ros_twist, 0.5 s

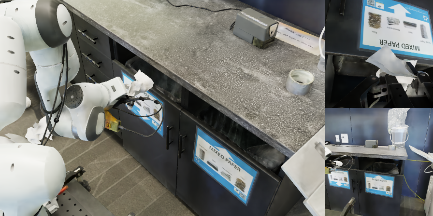R 554 296 -111, 74 20 -64, -29 96 -3, 25. Camera -28 -452 752, 51 50 -70, 70 -72 0

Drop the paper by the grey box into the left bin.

twist: {linear: {x: 0.104, y: 0.021, z: 0.000}, angular: {x: 0.04, y: -0.15, z: -0.01}}
gripper: {position: 0.000}
